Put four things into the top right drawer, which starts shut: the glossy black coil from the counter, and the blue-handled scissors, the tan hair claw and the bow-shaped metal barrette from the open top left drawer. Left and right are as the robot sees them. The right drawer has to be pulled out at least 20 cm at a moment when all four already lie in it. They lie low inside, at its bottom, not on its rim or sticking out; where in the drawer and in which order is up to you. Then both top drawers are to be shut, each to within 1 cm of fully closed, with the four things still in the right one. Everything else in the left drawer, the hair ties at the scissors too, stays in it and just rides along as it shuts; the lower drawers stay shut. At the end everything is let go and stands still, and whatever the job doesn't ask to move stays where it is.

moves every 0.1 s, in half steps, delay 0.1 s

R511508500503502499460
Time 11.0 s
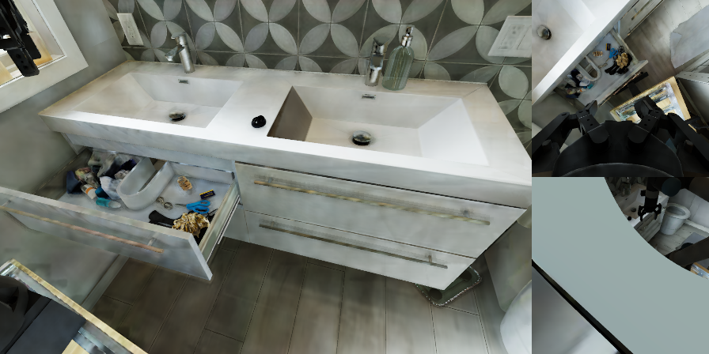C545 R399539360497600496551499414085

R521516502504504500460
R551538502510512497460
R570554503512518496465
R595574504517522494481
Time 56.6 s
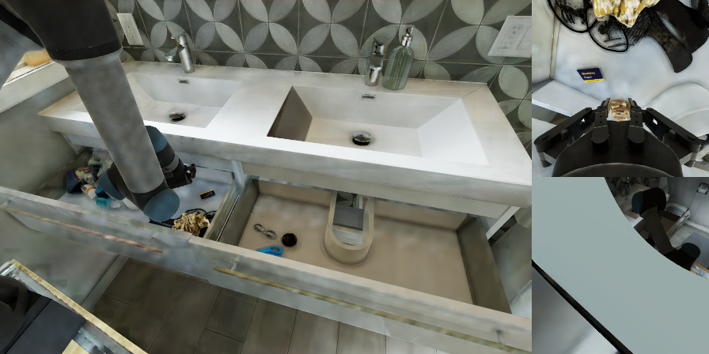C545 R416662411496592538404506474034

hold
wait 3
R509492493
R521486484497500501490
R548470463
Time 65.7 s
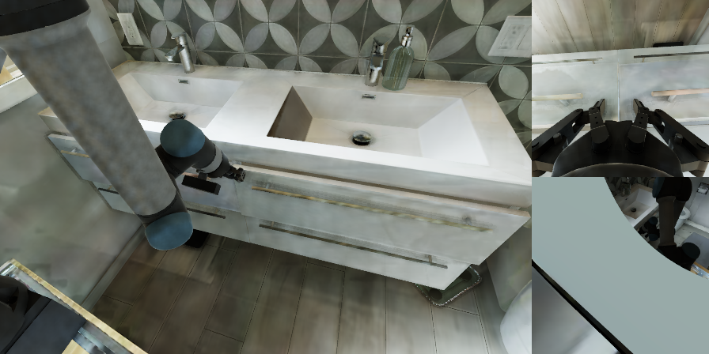C545 R464639392516586549407497536056

R505500521
R503500514
R502500507
R500500504
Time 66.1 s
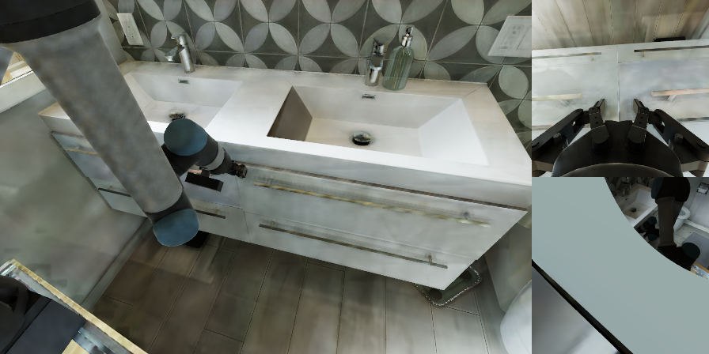C545 R465639396516585551407497536056

hold
hold
R495498490501500498529
R491494477500500500529
R486470454495500502527
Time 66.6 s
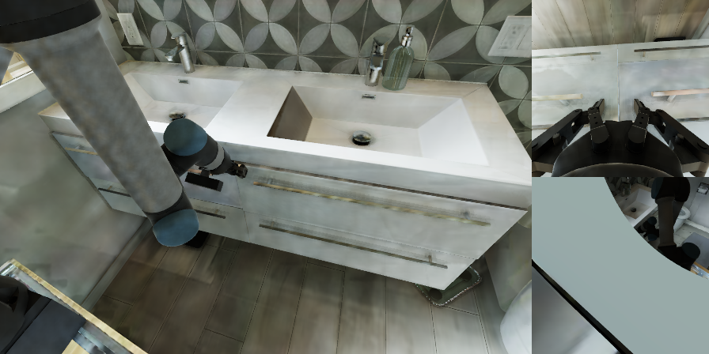C545 R464639395517585551407497536064

R484446442490500505514
R480424435483500504500
R482418435483500504500
R486432452486500503500
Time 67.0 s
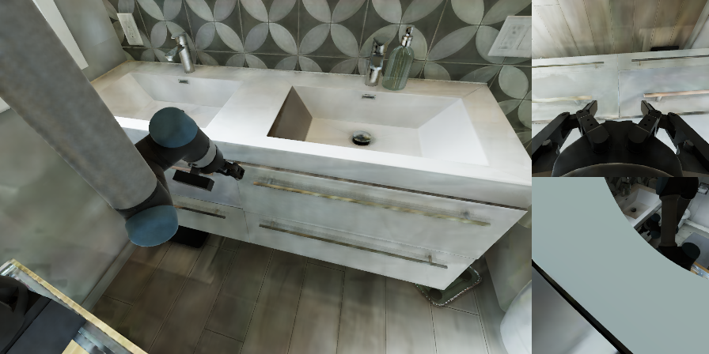C545 R461629385514588545407497536085

R491454467490500503500
R495480485
R497492490
hold
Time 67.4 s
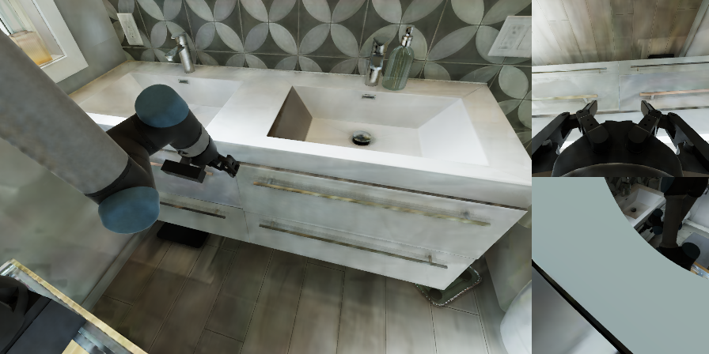C545 R459621380513591540407497536085

hold
hold
hold
hold
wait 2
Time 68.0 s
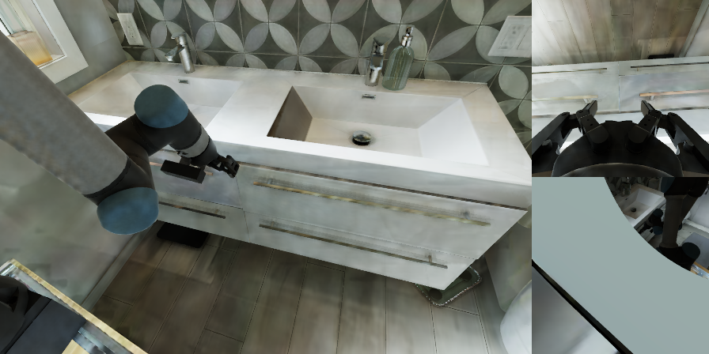C545 R459622379513591539407497536085

hold
hold
hold
hold
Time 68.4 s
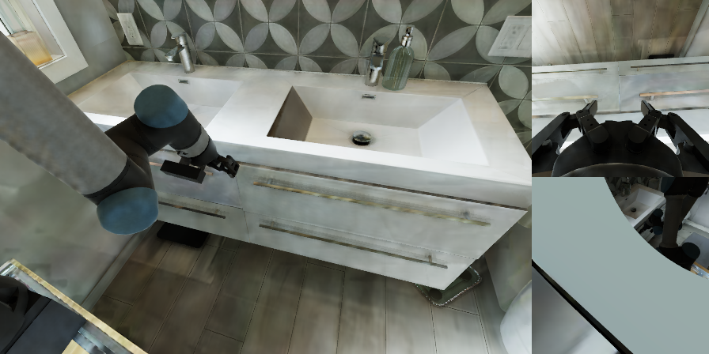C545 R459621379513591539407497536085

hold
hold
hold
hold
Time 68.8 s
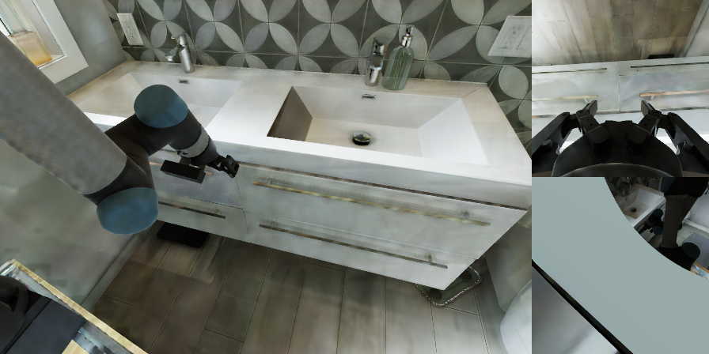C545 R459621379513591539407497536085

hold
hold
hold
hold
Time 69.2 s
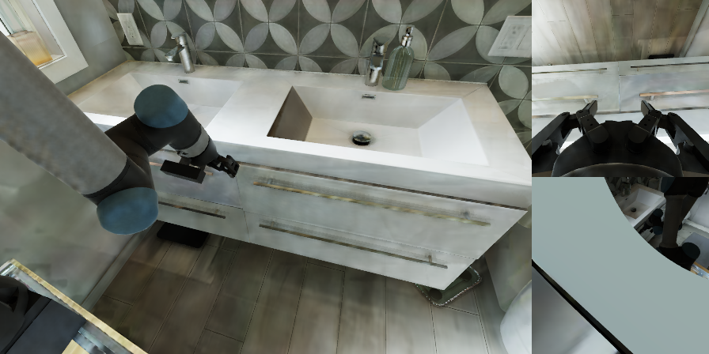C545 R459621379513591539407497536085

done
